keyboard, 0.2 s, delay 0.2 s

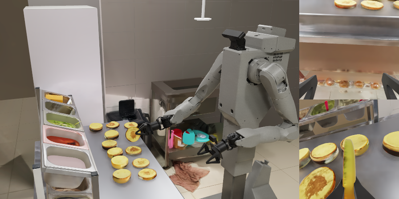R -80 822 1646, -91 19 -37, -32 26 91, 8. L 305 878 1444, -87 35 -34, -37 -2 93, 89. Base. Camera 895, 0 34 94, 100 0 0

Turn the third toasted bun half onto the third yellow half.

R> d2 f5 i20 q4 j7 x1 L> x1
